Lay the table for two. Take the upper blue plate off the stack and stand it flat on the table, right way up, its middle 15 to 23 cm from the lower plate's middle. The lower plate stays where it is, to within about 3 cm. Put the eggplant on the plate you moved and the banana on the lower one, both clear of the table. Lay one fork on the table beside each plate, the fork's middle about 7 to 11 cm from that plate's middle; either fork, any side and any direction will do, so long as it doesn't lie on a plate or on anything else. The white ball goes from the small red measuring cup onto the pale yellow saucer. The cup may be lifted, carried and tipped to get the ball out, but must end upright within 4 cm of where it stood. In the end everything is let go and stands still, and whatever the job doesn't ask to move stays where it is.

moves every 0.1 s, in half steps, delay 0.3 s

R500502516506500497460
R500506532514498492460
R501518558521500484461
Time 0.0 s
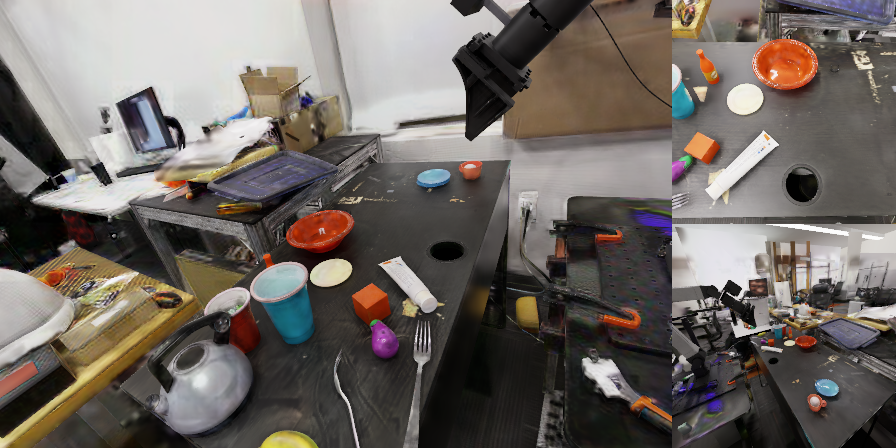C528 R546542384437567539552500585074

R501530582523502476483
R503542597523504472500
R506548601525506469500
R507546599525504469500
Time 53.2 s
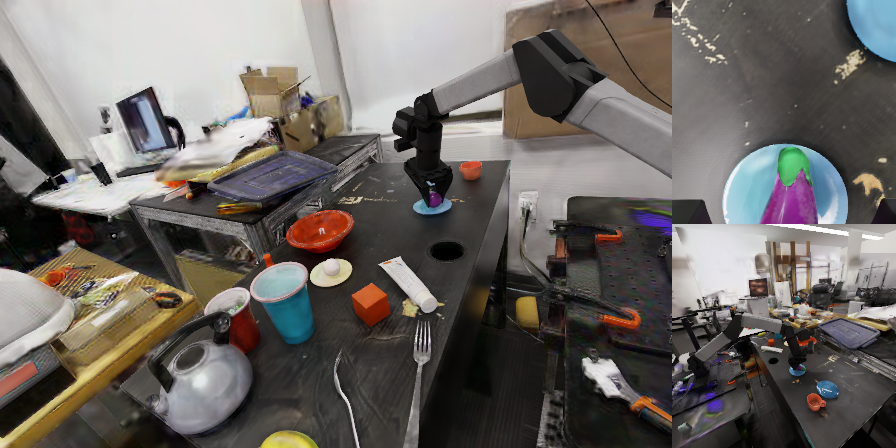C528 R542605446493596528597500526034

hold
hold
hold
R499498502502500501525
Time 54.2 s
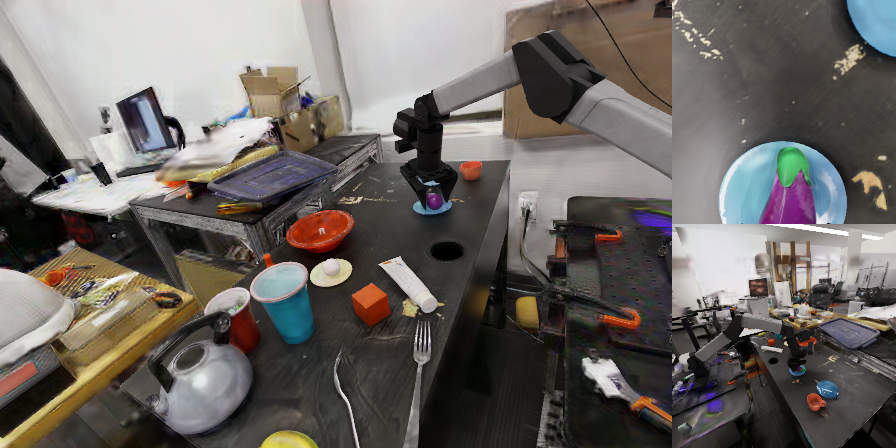C528 R542605445493596527597500526059

hold
R498488503503500502500
R497476505505500503500
R494452506508500507500
R493426508513500510500
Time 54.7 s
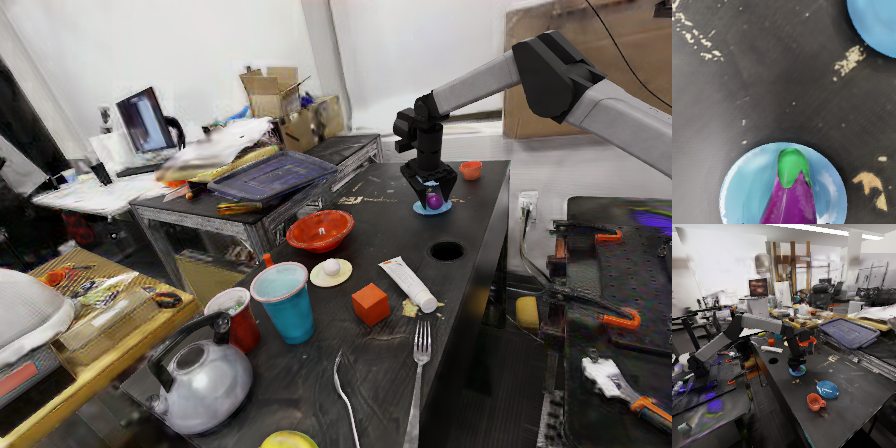C528 R542605446493596527597500526058

R493382505520500514500
R491344504526500520500
R470344499533494526500
R452364491537488528500
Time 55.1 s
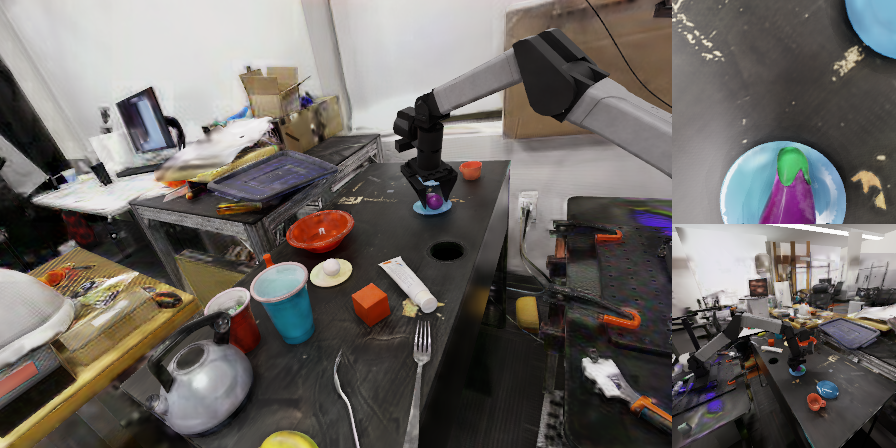C528 R542603445493596528597500526058

R446420461526484522500
R441464435517478515500
R443490420508476510500
R446490415508476507500
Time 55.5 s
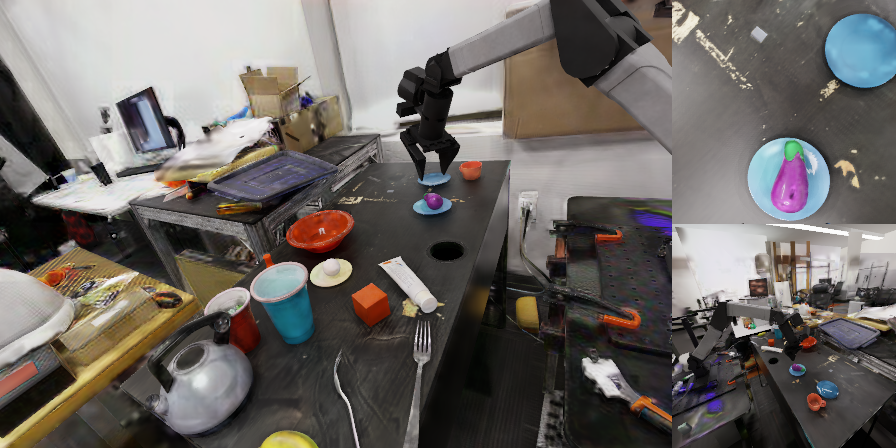C528 R541583445483590541596506527058

R450478422510478511500
R452466428514480513500
R449462428514480515500
R447466427514480515500
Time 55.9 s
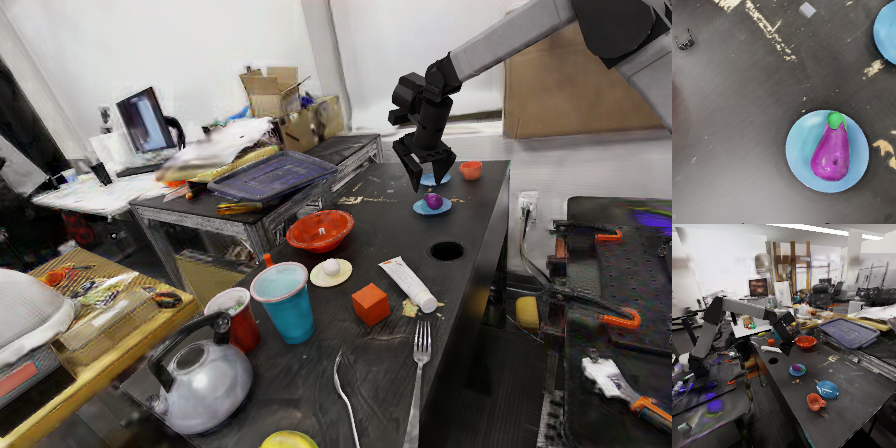C528 R534586431477589539592507538058

R449472424512480512500
R451476421512480512500
R453478422512480512500
R457478424512482512500
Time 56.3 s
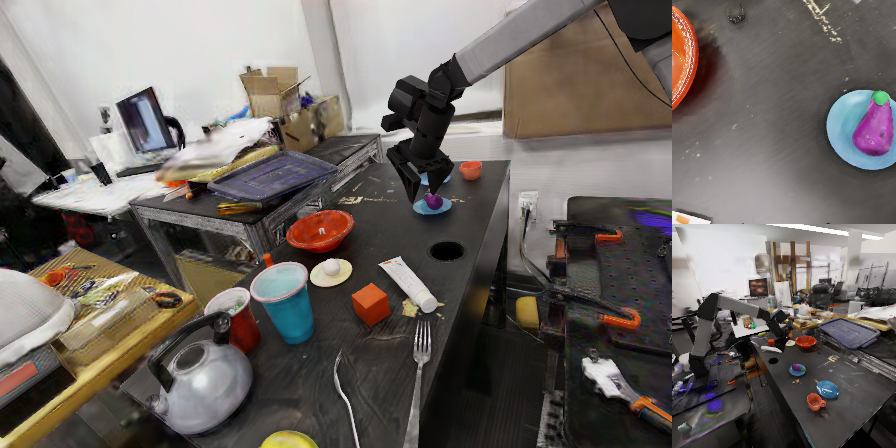C528 R528585419470587539587509548058

R456476425512482512500
R455476427512482512500
R456476425512484512500
R457478424512484512500
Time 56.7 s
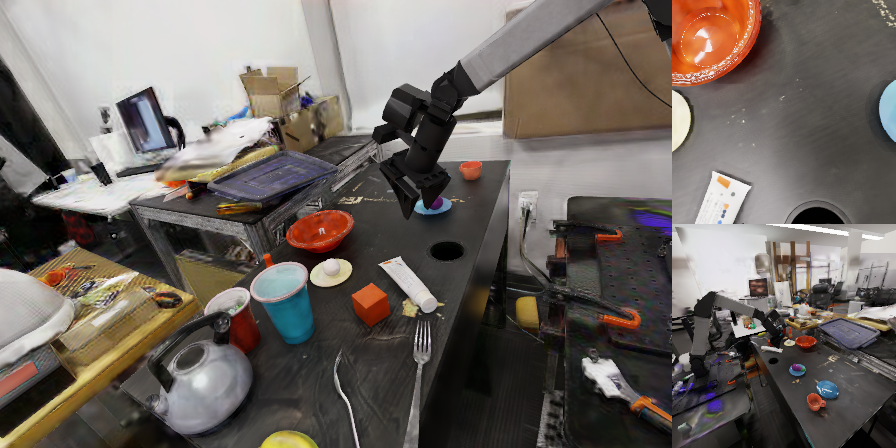C528 R522586405463585536580510559058

R459478423512484512500
R462478427512486512500
R461478428512488512500
R461478428512488512500
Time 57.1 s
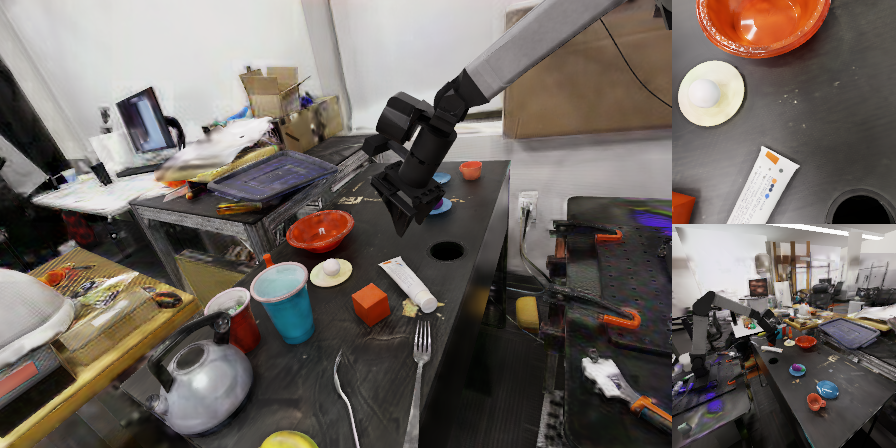C528 R516587391456584532571511569058

R461478428512488512500
R462478427512488512500
R462478427512488512500
R463480429512490512500
